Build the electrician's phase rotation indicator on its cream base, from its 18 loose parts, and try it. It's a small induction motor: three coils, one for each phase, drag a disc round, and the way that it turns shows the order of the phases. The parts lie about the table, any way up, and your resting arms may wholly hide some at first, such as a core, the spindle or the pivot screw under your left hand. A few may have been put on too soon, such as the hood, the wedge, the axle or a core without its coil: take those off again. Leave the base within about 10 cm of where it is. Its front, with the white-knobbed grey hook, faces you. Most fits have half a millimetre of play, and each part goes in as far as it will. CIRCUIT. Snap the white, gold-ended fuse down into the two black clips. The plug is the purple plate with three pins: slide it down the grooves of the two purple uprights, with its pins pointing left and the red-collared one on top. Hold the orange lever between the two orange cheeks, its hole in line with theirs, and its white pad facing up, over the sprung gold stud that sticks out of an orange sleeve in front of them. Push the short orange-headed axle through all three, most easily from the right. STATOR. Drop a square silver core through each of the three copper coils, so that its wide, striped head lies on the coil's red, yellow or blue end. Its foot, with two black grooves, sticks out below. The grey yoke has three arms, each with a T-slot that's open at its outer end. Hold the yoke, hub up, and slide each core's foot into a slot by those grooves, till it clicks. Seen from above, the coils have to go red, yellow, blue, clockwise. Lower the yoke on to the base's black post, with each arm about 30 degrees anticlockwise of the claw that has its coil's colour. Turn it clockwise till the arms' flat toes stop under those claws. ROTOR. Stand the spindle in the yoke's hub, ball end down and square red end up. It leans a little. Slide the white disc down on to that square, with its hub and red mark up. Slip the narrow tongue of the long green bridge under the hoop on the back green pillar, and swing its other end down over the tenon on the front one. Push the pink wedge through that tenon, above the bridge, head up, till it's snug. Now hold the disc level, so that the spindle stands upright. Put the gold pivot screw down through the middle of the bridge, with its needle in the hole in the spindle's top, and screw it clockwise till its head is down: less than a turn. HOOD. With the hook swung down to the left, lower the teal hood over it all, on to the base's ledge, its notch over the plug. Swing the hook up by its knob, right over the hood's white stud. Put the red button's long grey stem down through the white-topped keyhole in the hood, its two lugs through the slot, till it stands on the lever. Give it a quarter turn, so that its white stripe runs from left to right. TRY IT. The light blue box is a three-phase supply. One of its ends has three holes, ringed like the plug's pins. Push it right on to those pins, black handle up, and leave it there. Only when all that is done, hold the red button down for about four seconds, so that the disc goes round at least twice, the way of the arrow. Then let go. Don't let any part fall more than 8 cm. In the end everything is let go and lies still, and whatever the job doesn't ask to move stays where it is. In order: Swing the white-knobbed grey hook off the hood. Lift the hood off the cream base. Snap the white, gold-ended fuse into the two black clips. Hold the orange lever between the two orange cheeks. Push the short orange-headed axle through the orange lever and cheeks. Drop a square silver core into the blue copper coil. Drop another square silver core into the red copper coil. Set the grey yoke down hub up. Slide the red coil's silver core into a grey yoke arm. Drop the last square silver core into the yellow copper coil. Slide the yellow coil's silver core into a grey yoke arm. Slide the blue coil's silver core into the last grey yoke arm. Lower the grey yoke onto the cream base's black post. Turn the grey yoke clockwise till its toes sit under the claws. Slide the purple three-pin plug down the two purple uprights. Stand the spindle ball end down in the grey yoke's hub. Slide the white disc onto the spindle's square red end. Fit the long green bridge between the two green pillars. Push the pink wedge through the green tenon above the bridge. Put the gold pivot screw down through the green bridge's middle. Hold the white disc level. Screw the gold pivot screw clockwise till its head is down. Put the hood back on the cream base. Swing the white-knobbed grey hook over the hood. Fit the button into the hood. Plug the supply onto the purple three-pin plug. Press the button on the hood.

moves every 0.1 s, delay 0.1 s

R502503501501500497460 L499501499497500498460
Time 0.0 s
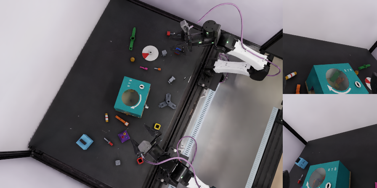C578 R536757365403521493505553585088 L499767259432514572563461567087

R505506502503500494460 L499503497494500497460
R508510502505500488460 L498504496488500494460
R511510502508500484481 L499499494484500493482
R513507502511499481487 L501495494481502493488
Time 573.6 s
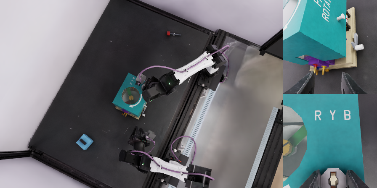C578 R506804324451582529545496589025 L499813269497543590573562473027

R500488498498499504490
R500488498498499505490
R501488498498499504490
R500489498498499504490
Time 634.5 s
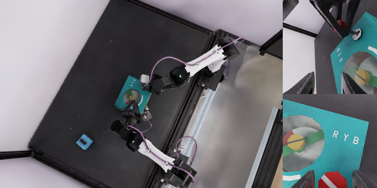C578 R505806325431572508510498600036 L494793300518530594538586465026

R506502498497498483500
R508503498497497483500
R508503499497498483500
R508503499497498483500
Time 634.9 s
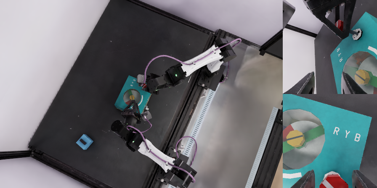C578 R505806325439579508509498600036 L494793300518530594538586465026

R508502499497498483500
R509502499496498483500
R510502499496498483500
R510502499496498483500
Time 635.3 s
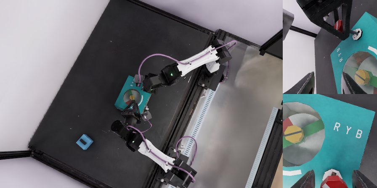C578 R505806325449586506508498600036 L494793300518530594538586465026

R510501498497498483500
R511501498497498482500
R512501499497499482500
R513501500496499482500
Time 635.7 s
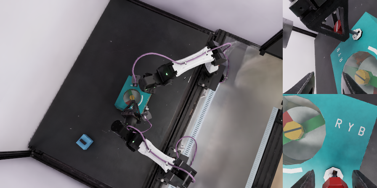C578 R504806324459591505508498600036 L494793300518530594538586465026

R514501501496499482500
R514501500496499482500
R514500500496499482500
R514500499497498481500
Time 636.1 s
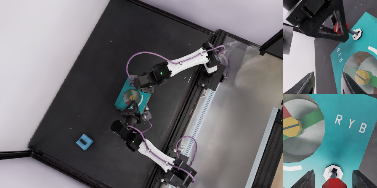C578 R504807324470595504508498600036 L494793300518530594538586465026

R515500500497498481500
R516500500497498481500
R518500501497498481500
R519499501496498480500
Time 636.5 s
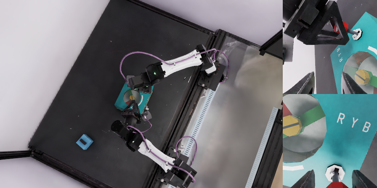C578 R503807324480598504509498600036 L494793300518530594538586465026

R519498501496498481500
R519498501496497480500
R520499501497497483500
R520498501497497487500
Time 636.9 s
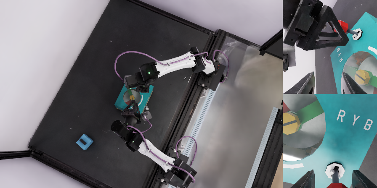C578 R503807324491600502509499600036 L494793300518530594538586465026

R521498501498497489500
R518496501498497491500
R516495500497498493500
R514495500497498494500
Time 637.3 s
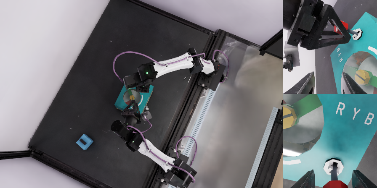C578 R505808324496600502509498600036 L494793300518530594538586465026

R512496500498498495500
R509496501498499496500
R506497501
R503498500
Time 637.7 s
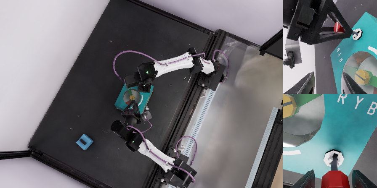C578 R508807324500600500507500600036 L494793300518530594538586465026

hold
hold
hold
hold
R499499500501500501479
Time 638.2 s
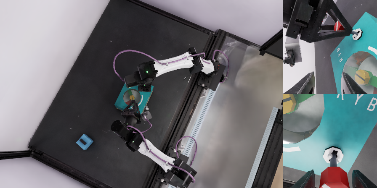C578 R508807324501600499507501600036 L494793300518530594538586465026

R499499500501500501479
R499499500501500500486
R499499500501500501493
R499499500501500501493
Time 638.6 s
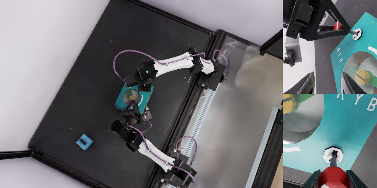C578 R508807324501600499507501600023 L494793300518530594538586465026

R499500500501500500493
hold
hold
R499501501
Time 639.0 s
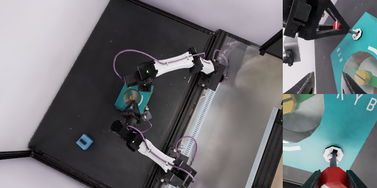C578 R508806324501600499507501600023 L494793300518530594538586465026

R499503501
R499503501
R499503501
R499503501
R500502501
R500502501
hold
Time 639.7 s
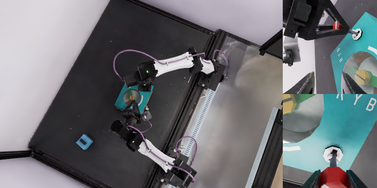C578 R508806324501600500507500600023 L494793300518530594538586465026

hold
R500500501
R500500501500512500490
R500500501500524500490
R500500500499543500504
R500500500499556501500
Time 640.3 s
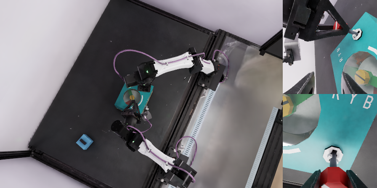C578 R508807324501600500518500598023 L494793300518530594538586465026

R500500500499569501500
R500500500499578500490
R500500501499571500490
R500500501499561500504
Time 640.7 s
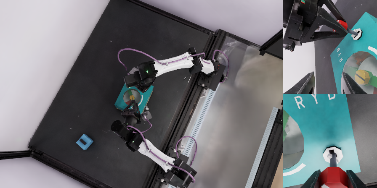C578 R508807324501600499576500565023 L494793300518530594538586465026

R500499500499541501500
R500499500500525501490
R500499500500514500490
R500499500500508500504
